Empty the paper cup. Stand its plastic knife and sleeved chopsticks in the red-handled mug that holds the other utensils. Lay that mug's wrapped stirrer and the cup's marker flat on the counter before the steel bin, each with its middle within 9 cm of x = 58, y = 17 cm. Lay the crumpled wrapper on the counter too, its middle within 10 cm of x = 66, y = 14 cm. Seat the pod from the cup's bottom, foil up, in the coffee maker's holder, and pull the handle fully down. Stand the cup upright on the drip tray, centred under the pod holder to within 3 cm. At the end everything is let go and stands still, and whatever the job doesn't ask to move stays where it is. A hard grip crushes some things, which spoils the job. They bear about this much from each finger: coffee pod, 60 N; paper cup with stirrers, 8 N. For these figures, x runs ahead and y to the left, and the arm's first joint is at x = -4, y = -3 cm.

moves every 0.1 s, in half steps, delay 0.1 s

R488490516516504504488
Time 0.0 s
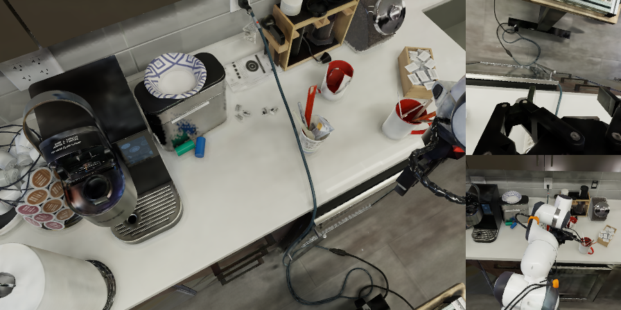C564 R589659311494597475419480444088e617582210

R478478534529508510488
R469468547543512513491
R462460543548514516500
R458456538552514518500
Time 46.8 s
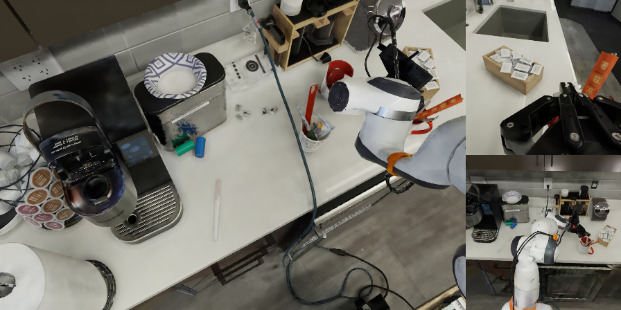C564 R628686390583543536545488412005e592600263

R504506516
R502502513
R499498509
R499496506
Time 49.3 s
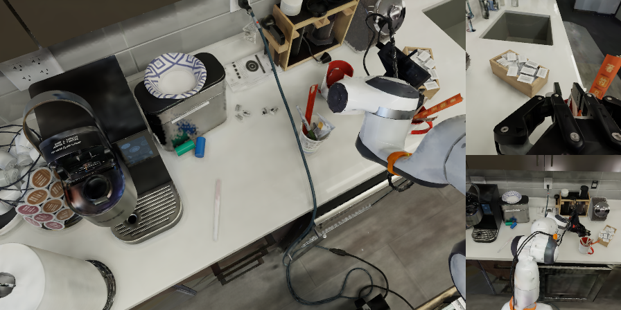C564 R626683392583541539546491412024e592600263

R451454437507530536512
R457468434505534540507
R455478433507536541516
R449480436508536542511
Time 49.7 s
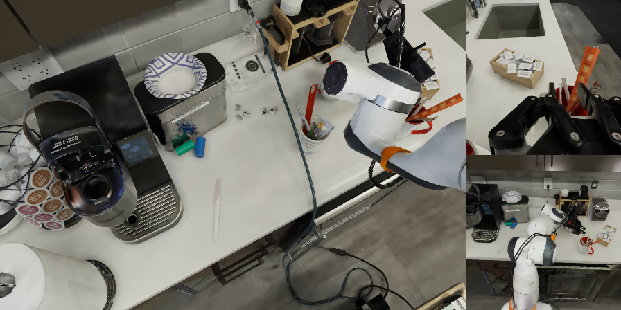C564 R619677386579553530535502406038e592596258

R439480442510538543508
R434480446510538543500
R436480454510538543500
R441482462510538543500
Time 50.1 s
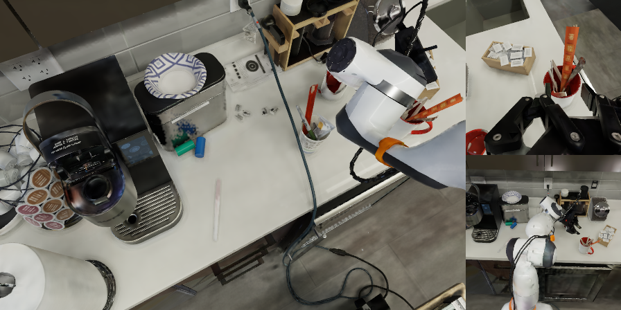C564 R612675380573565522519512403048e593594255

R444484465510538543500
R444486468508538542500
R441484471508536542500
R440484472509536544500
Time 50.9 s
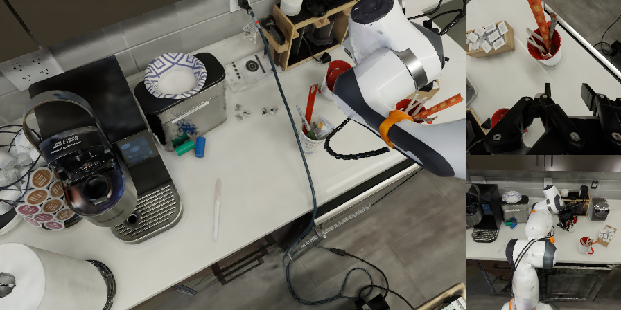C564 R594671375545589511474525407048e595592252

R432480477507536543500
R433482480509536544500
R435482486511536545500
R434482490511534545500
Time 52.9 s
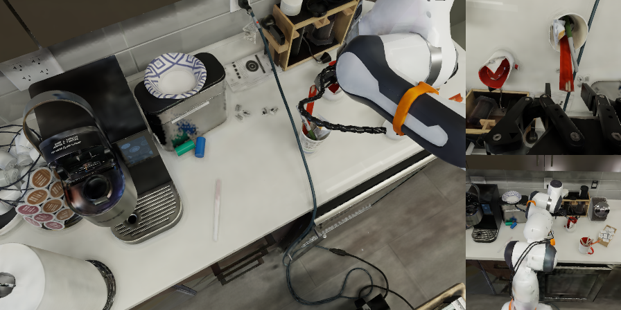C564 R555663380485596523416500446048e597590248

R474494490501506514500
R478494485500504512500
R486494485499502509500
R488494484500500507500
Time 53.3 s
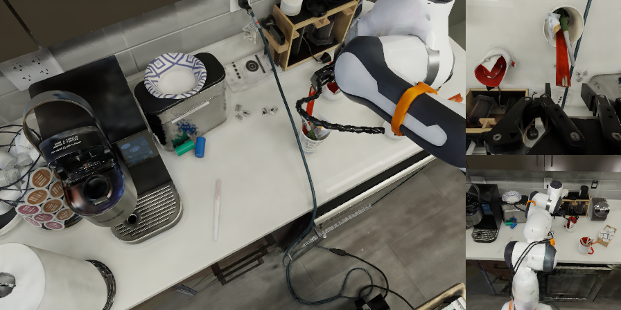C564 R553663381482595525414497449048e597590248

R488496484500500507500
R488496484500500507500
R491496483
R495496488
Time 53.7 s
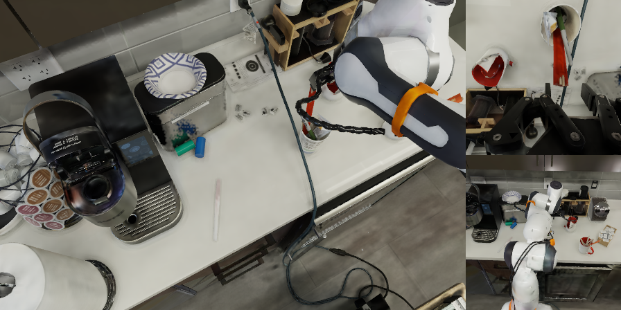C564 R552663380480595526414495450048e597590248

R500498493
hold
hold
hold
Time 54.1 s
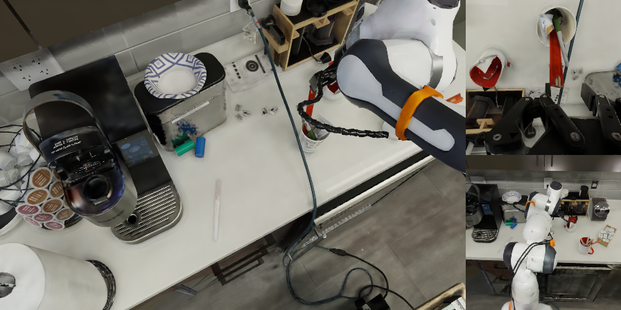C564 R551662378479594526414494450048e598589246

R500502504
R500500504
R500500504
R500500504
R500500504
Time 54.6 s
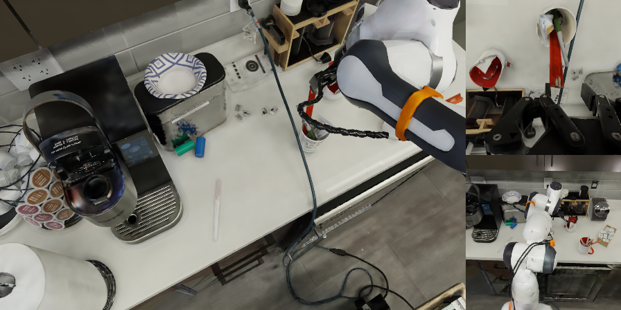C564 R551662378479594526414494450048e598589246

R500500504
R500500504
R500500504
R500500504
R500500504
R500500504
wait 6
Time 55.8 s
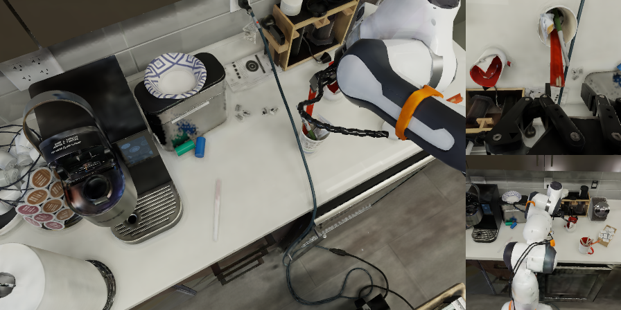C564 R551662379479594526414494450048e598589246

hold
hold
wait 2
R499522506497500501500
R500540512495502504500
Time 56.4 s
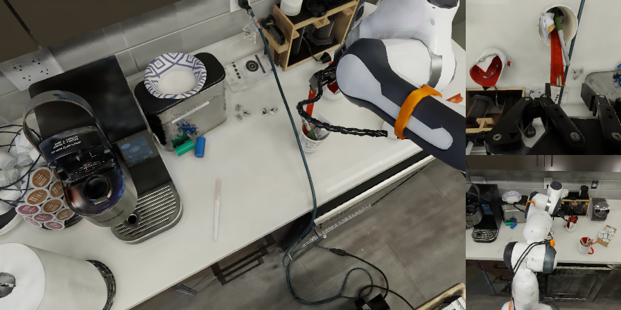C564 R551662379479594526414494450048e597589247

R500550516495502504500
R498552520
R495544520
R491534516
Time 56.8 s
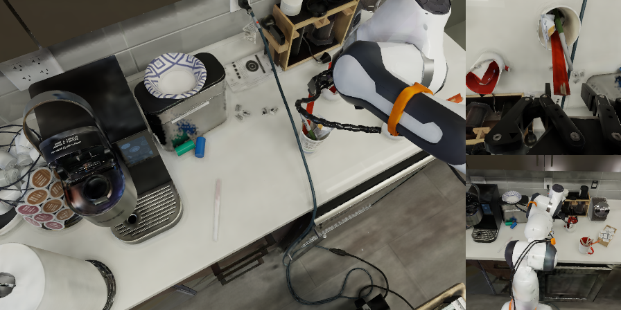C564 R552669381477595523414491451048e597591250

R491520511
R493514508
R495512509
R495514509
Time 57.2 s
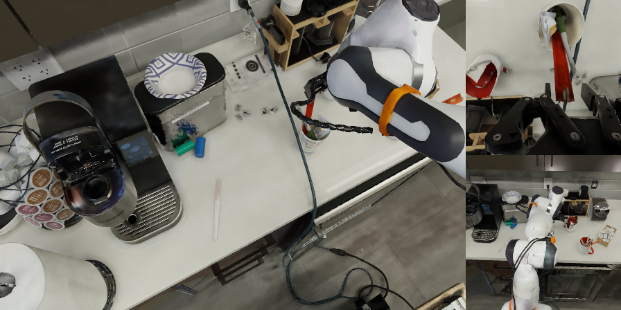C564 R550673382477595523414491451048e595592252

R495518509
R493520508
R494516506
R497508505
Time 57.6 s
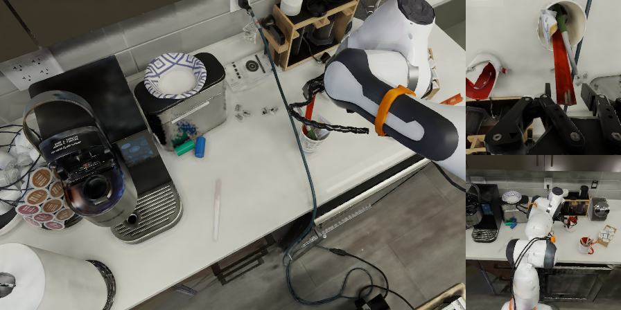C564 R550676383477595523414491451048e595593253

R498502503
hold
hold
hold
hold
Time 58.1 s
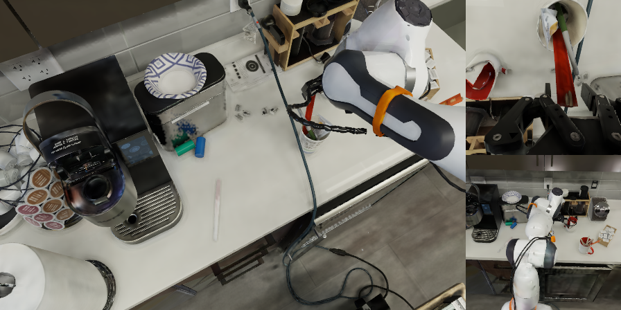C564 R550676383477595523413491451048e595593253

hold
hold
hold
hold
R499502497500500500460
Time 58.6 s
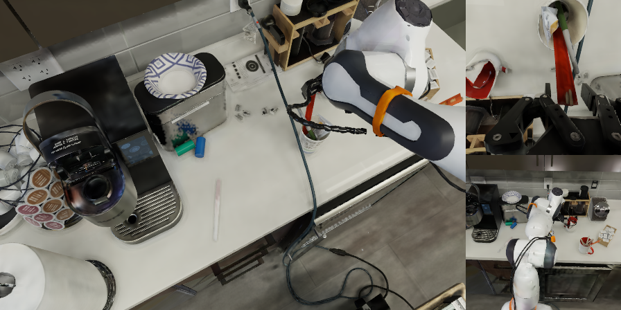C564 R550676383477594524414491451048e595593253

R501502498500500500460
R501502498500500500460
R501502498500500500464
R501502498500500500473
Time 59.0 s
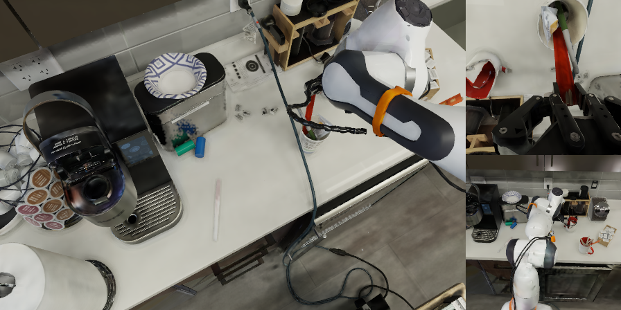C564 R549676383477594524414491451025e595593253

R501502498500500500477
R501502498500500500477
R501502498500500500477
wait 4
R500488500
R499472502
R499444506
R499416511
R500388504504500500490
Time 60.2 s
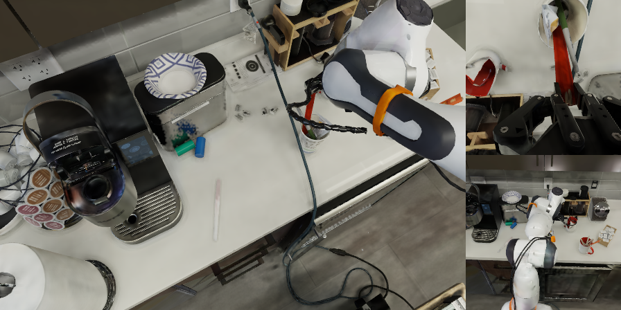C564 R549674384476594525414491450024e595593253

R505374496509502501490
R512368484513502501490
R513368473516502500490
R537378468514500499490
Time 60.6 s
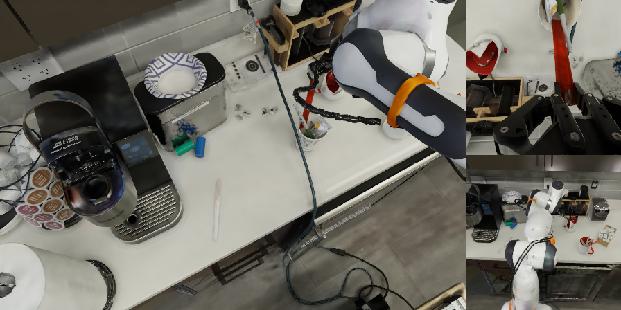C564 R548658386473591531414492449024e597591250

R558390464514498499490
R582412466511496497490
R597430468509492496490
R602442471506490497490
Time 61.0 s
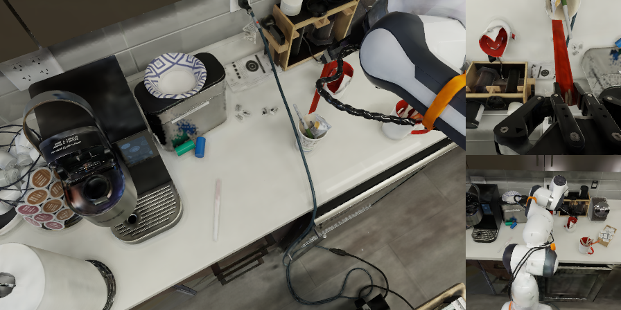C564 R554642384472588538415496447024e601587242

R600456470504490500490
R599462469503490502490
R599466469503488502490
R574472471502490501490
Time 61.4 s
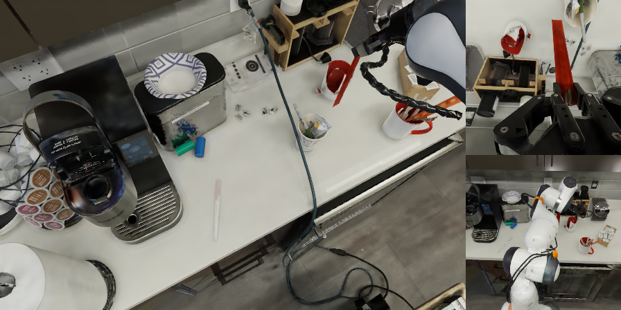C564 R567636383471586541417499444024e605585237

R572476470503488502490
R574478471503488502490
R571482472502488504490
R581484471504488505490
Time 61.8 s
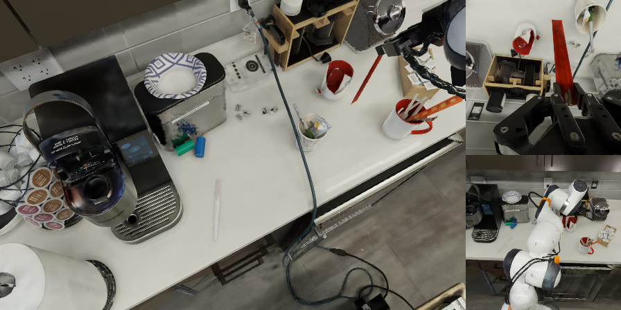C564 R580633381468584543420500440024e608584233

R586484471504486505490
R586486471505486503490
R590488471507484504490
R590488471507484504490
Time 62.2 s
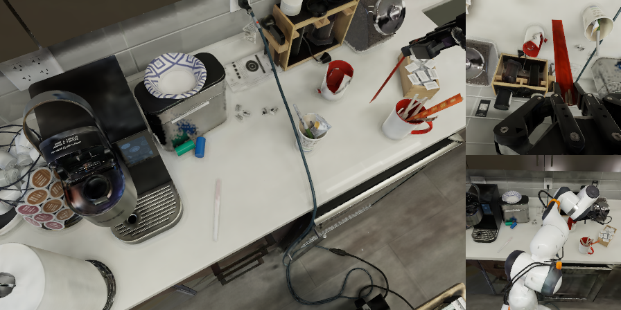C564 R594632380464582544424502436024e611583231

R581490471507484504490
R580494472507486504490
R580498472507484504490
R577500475504486505490
